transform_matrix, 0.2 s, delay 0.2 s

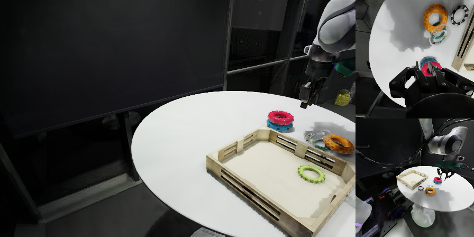R 632 -197 107, 5 0 -100, -11 99 -1, 36. Camera 280 560 436, 77 -42 -47, -50 -86 -5
matrix: -0.993 -0.105 0.053 0.632 -0.105 0.994 -0.001 -0.197 -0.053 -0.007 -0.999 0.107; gripper: 0.036

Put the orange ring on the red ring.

matrix: -0.986 -0.120 0.115 0.490 -0.117 0.993 0.036 -0.200 -0.118 0.023 -0.993 0.090; gripper: 0.037
